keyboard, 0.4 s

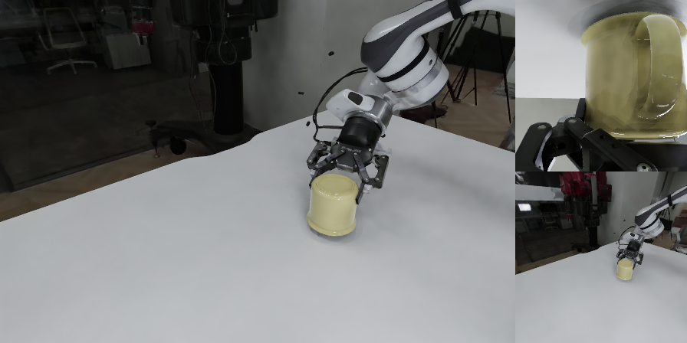R 135 349 477, -47 50 -73, 84 -2 -55, 86. Camera 421, -1 52 85, 100 2 0

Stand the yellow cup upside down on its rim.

> w1 x40
